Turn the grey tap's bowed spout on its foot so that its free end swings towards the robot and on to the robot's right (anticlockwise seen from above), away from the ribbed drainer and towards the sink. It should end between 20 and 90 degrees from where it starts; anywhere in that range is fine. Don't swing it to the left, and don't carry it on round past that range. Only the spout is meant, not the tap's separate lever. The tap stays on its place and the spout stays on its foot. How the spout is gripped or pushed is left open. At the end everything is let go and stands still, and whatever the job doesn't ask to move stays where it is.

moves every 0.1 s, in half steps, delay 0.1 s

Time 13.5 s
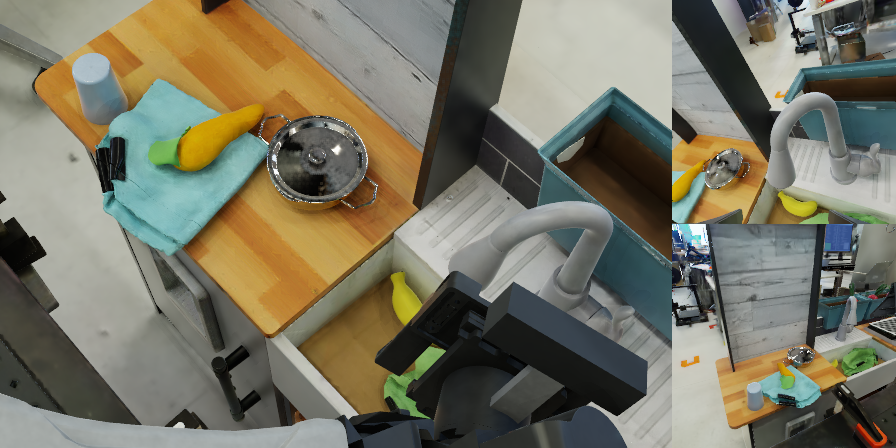C562 R527659310528536589586532460074

R498504500
R498508500
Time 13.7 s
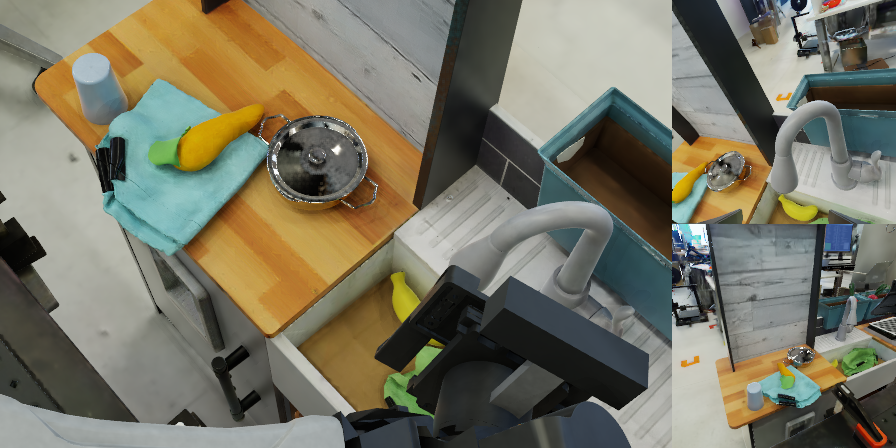C562 R527658311528535590586532461074

R500508498
R500508498
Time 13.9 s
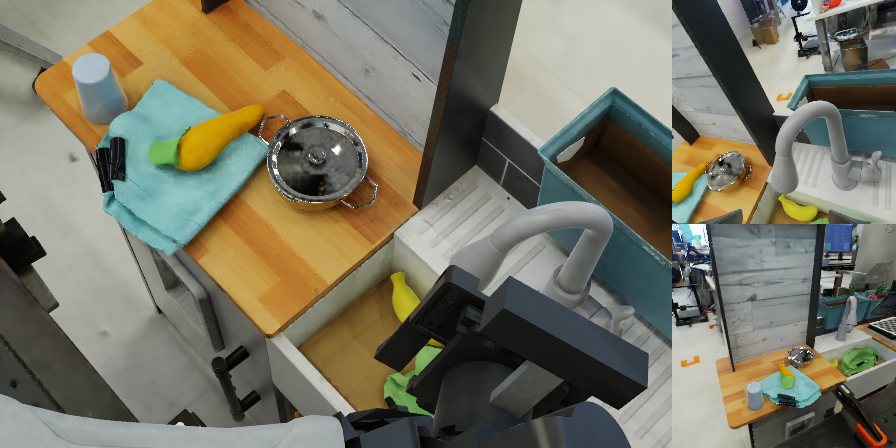C562 R527658311527535590587532461074

R500508498
R500508498
